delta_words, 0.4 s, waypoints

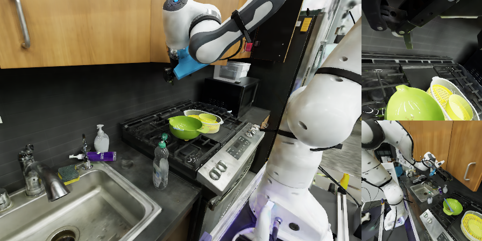R 16 157 794, 12 74 67, 83 -44 34, 88. Camera 727, 4 41 91, 100 -9 0

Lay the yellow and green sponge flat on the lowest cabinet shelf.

R left 141 down 109 near 39 tipaway 9 ccw 4 tipleft 6
